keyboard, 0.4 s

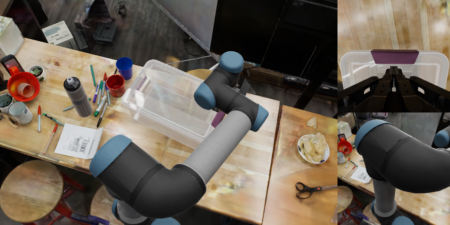R 198 1043 595, 1 100 0, -46 0 -89, 1. Camera 1270, 0 88 48, 100 0 0

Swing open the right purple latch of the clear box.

> d13 f24 s8 k1 e1 x1
